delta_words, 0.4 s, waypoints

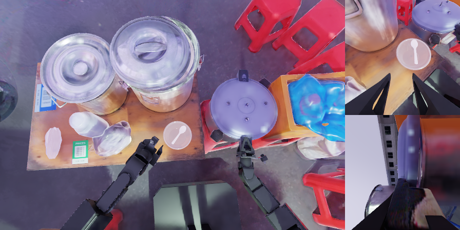R 360 1028 115, 5 -1 100, 0 100 1, 29. L -79 926 84, 41 71 57, 81 0 -58, 48. Camera 1068, -1 97 23, 100 1 0

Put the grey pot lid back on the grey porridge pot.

R right 1 down 7 near 9 tipaway 0 close 29 L right 0 open 1
